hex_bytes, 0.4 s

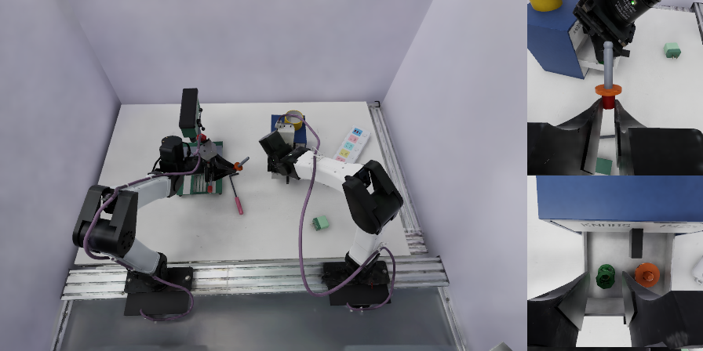R 66 858 556, 1 71 70, 100 0 -1, 40. L -97 789 493, 97 14 22, 22 0 -98, 16. Camera 954, 1 86 51, 100 -1 0

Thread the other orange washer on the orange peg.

8C785D4C08B876A8938B5800800800800800800FFF
